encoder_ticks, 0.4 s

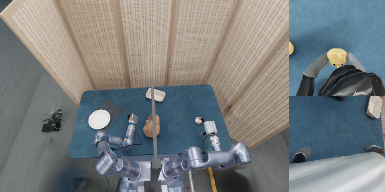R joints 3 -63 1 -96 -90 90 -11, 305 -394 237, 42 49 -77, 89 -5 46, 102, tips -9 66 143, -14 158 146, -23 84 86, -35 87 69, -52 89 61. L joints -52 -103 -17 -90 28 73 109, 433 158 77, 4 3 -100, 95 -32 3, 28, tips 26 99 113, 50 125 136, 41 86 80, 48 89 59, 62 90 47. Camera -195 16 1427, 56 1 -83, -2 -100 -3
2086,1326,2056,951,1020,3071,1920,102,-9,66,143,-14,158,146,-23,84,86,-35,87,69,-52,89,61,1458,873,1854,1027,2364,2883,3283,28,26,99,113,50,125,136,41,86,80,48,89,59,62,90,47

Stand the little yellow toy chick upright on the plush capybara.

2086,1326,2056,951,1020,3071,1920,102,-9,66,143,-14,158,146,-23,84,86,-35,87,69,-52,89,61,1569,996,1735,795,2370,2812,3090,0,26,99,113,50,125,136,41,86,80,48,89,59,62,90,47
